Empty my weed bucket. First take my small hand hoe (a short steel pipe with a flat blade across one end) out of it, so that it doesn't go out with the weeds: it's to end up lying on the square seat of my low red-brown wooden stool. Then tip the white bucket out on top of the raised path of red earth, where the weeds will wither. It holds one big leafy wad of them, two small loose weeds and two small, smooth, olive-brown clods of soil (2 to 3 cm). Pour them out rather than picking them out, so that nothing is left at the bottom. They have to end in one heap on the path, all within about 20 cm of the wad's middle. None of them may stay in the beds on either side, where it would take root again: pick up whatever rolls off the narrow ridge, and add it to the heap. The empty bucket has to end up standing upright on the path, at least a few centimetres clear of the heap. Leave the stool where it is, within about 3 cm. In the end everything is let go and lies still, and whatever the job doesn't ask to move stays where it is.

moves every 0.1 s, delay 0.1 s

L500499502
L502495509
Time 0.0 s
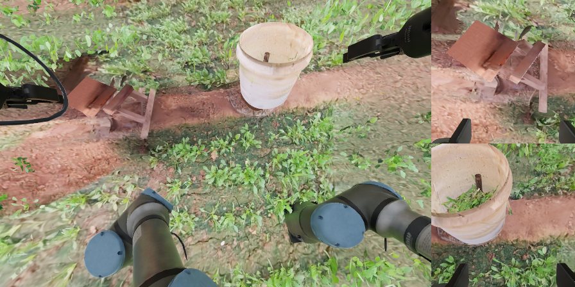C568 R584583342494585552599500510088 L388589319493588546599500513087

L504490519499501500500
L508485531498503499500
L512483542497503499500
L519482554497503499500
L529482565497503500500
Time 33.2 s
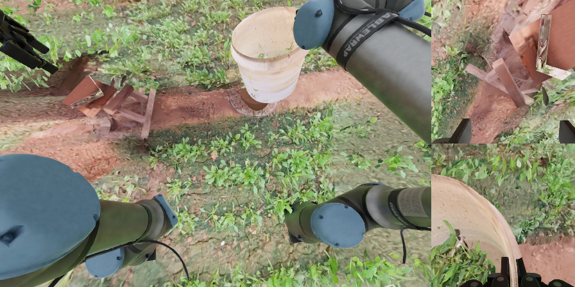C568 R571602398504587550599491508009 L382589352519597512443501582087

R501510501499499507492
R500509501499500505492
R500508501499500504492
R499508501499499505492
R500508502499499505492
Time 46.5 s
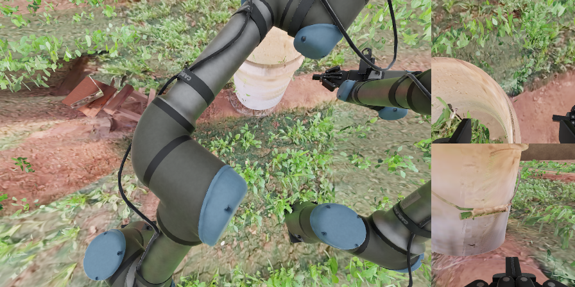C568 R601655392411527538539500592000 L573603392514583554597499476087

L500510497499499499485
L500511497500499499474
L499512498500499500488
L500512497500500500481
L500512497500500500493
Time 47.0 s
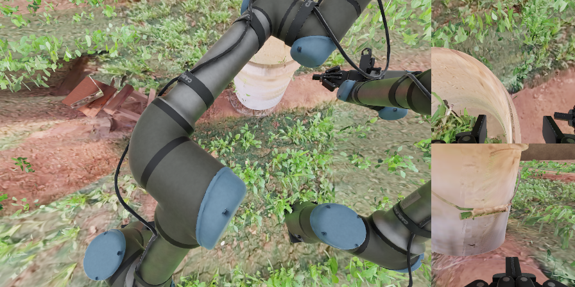C568 R601655392411527538539500592000 L573609391514583554597498477060

L501512497500500500490
L500512497
L500512497500500500493
L500513497
L500510497500500499493
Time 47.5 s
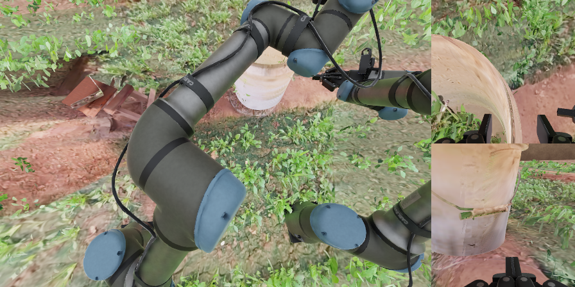C568 R601655392411527538539500592000 L574616390514583554597498477048

L500510497
L500507498
L499505499
L499503499500500500460
L499502498500500500460
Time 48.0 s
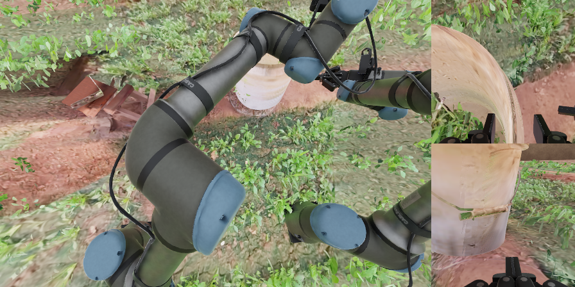C568 R601655392411527537539500592000 L574620390515583554597498477042

L500499499500500500460
L500498499500500500474
L500498499500500500486
L500499499500500500488
L500499499500500500488
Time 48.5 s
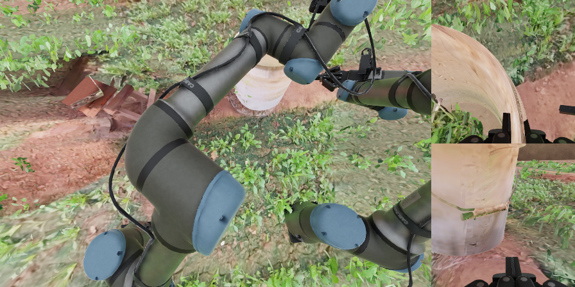C568 R601655392411527538539500592000 L574620390515583554597498477011

L500499499500500500488
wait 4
L500496498501501499490
L499493498502501499490
L499484496505503497490
L498478495507503496490
L495471494508504494490
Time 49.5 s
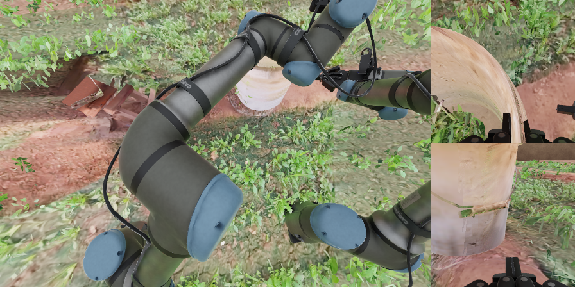C568 R601655392411527538539500592000 L574618388518581556597497474011

L493469495507503492490
L488466498505501488490
L484465500502499484490
L479465503500497481490
L478465504498496479490
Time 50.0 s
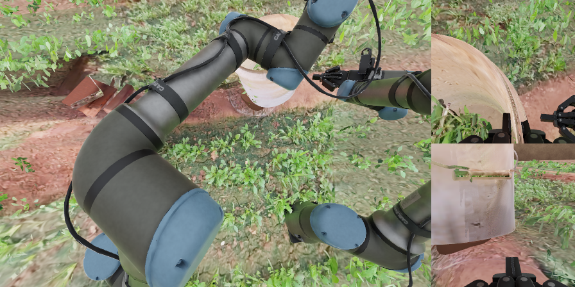C568 R601655392411527537539500592000 L569605386533572561594482472011

L477465506498495478490
L477465505497495478490
L477466505498495479490
L477466505497496479490
L478467505498496479490
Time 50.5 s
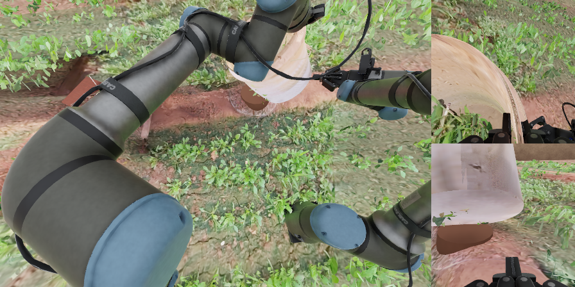C568 R601655392411527537539500592000 L561592388549562560585453479011

L478467505497496480490
L484475504498496485490
L488481503499497489490
L494490502500499495490
L496493501
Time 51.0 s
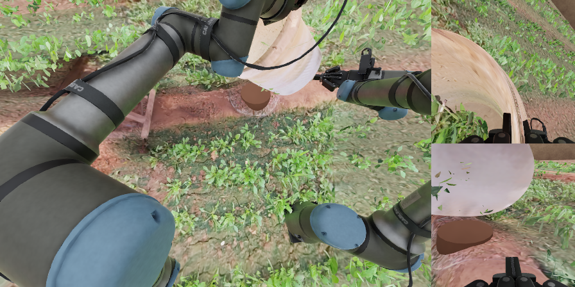C568 R601655392411527537539500592000 L553581389561550561571430486011

L498495501
L498495501
L498495501
L499496501
L500497501
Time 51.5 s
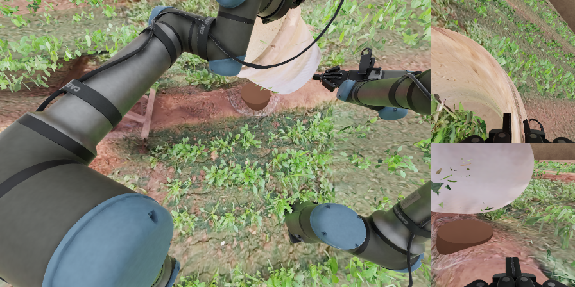C568 R601655392411527537539500592000 L552580390562549561569429487010

hold
hold
hold
hold
L497502502500499499490
L488504506500496495490
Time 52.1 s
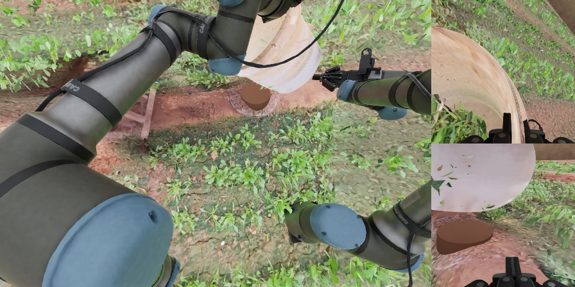C568 R601655392411527537539500592000 L552579390562549561569429486010

L476508512499492491490
L463511515499489486490
L453512516499487483490
L445514514499487480490
L441514509499487479490
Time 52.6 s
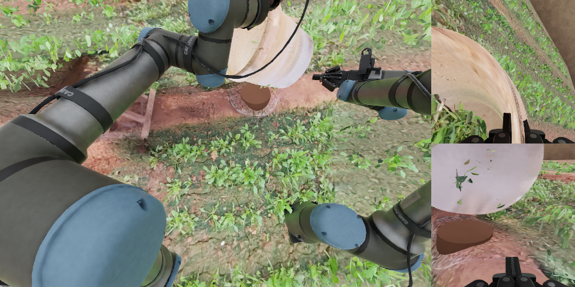C568 R601655392411527537539500592000 L538583396561538570556417496010

L439514503499487478490
L441513497500488479490
L446511493500490481490
L455509490500492484490
L466507490500494487490
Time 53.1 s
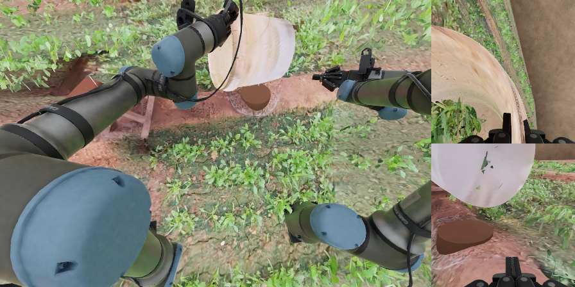C568 R601655392411527537539500592000 L511588397556519581526404504011

L479505492500496492490
L491503496500498497487
L498501498500500499486
L500500500500500500486
L501501499500500500486
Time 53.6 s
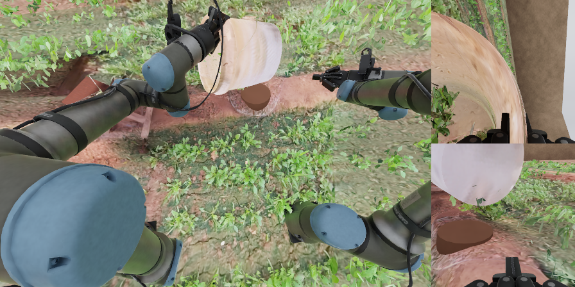C568 R601655392411527537539500592001 L504589394553513584517402505013

L500502500
hold
hold
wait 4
R486502506500497499500
R448510518500491499500
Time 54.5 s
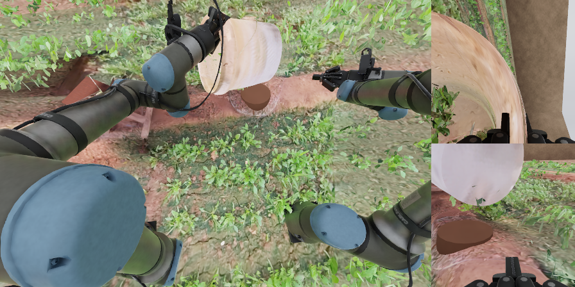C568 R600655393411527537539500592001 L504590394553514584517402505013

R397520530500482500500
R357528530500476500500
R400519517500483500500
R399519506500484500500
R401520498500485500500
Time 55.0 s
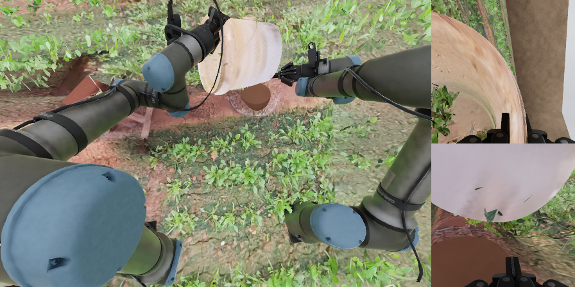C568 R557663403405528514514500599001 L504590394553514584517402505013

R398520495500485500500
R454510495500493500500
R489502499
hold
hold
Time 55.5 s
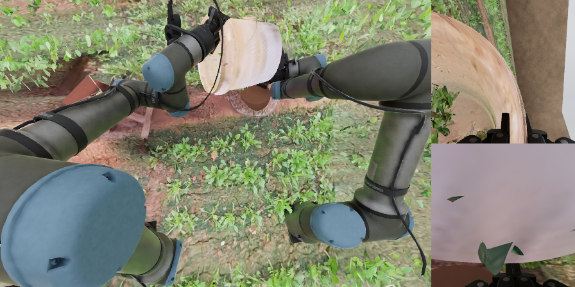C568 R530669402404528500500500600001 L504590394553514584517402505013

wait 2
L500501500
R499499501
R499498502 L500503500
R498498503 L500504500
R498498504 L500505500
R498498504 L500506500
R502498503 L500509499500501498490
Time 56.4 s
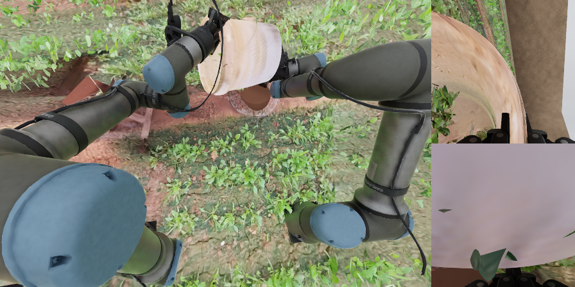C568 R530668403404528500500500600001 L504590394553513584517402505013

R506498503 L499513499500501497490
R511497502 L499516497500502495490
R514496502 L498517496500502495490
R510495501 L499513498500501497490
R510495501 L499514498500501497490
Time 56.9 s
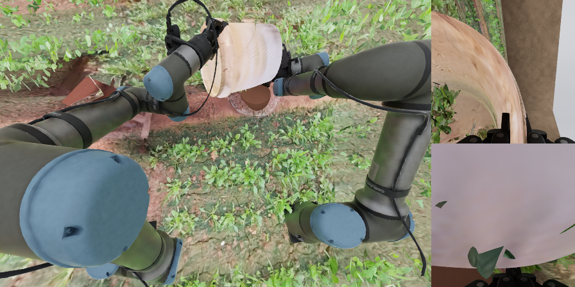C568 R534669404404528500500501600001 L503594393555508583511401503013

R511495501 L499514497500501496490
R510495500 L498513497500501496490
R509495501 L498513498500501496490
R510496501 L497514498501501496490
R512496502 L495518498501501495490
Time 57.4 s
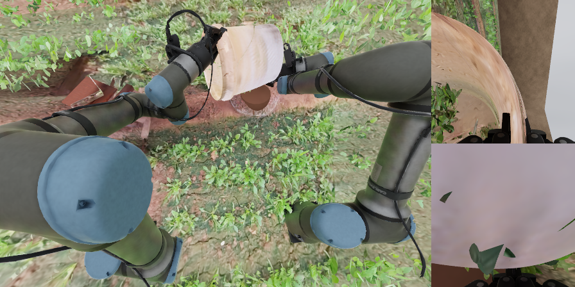C568 R538669404404528499500501600001 L502598391556504583505400501012

R510495502 L494517497501500495490
R509495503 L493517497501500494490
R508495503 L493516497501500494490
R506492503 L492514498501500494490
R505489503 L491511498501500494490
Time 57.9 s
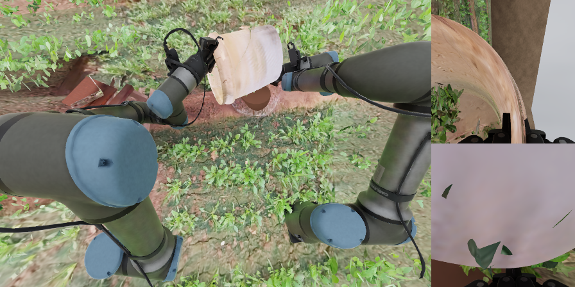C568 R543668405404528499500501600001 L499604390556496582496400498011

R503486503 L489508497501499494490
R501484504 L488507497501499494490
R500484503 L488506496501498494490
R499485503 L488506497501499494490
R498486502 L489506497501498494490
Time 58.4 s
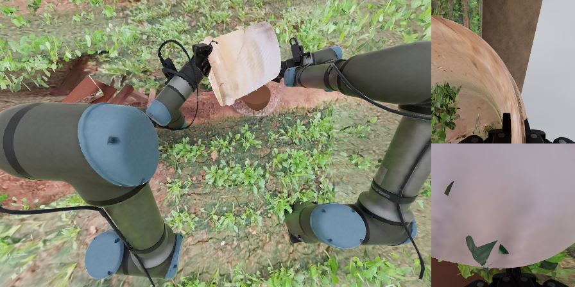C568 R544663406404528499500501600001 L494606388554488583486401495011

R497487503 L489506497501499495490
R496488502 L489507497501498495490
R495489502 L488507497501499495490
R495488502 L489507497501498495490
R495488503 L488506497501498495490
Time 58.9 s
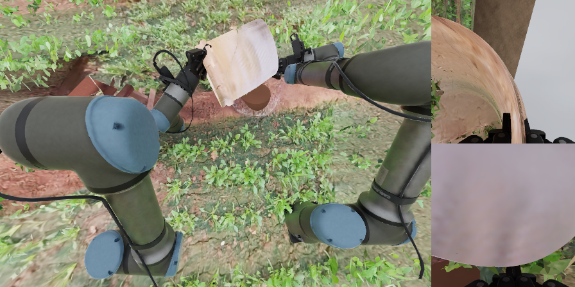C568 R543659407404528500500501600001 L489607386551481584478403492011

R496486502 L489505496501498495490
R495484502 L488505496501499494490
R495483501 L489503496501499495490
R495484501 L490502497501499495490
R496485500 L492501498501499496490
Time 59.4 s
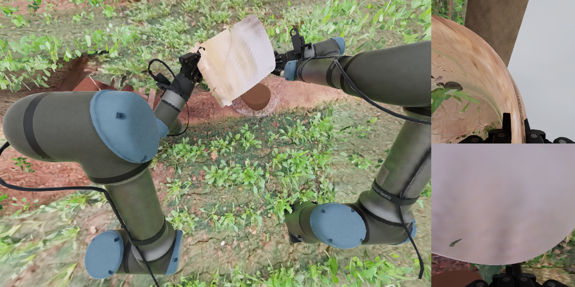C568 R541654408404528500500501600001 L484608384547475584470405488011

R497488500 L494502499
R497489500 L495502499500500498490
R496489500 L495502499500500498490
R496488500 L494501499500500497490
R497489500 L495502499
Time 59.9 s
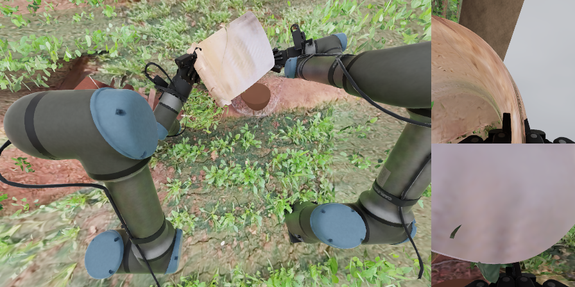C568 R540650408404528500500501600000 L481607383546471584466407487011

R497490500 L496502499500499498490
R498492500 L497502499
R497492500 L497502499500499498490
R498492500 L497502499
R498492500 L497502499500500498490
